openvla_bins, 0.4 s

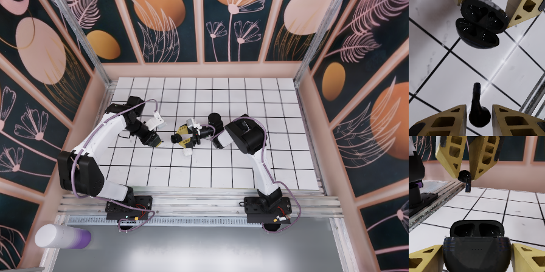R -115 11 966, -96 24 -11, -27 -83 49, 50. L -207 25 910, 46 45 77, 57 52 -64, 15. Camera 947, -2 -49 -87

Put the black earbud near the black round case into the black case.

128 128 128 128 128 128 101 150 125 131 128 126 128 31
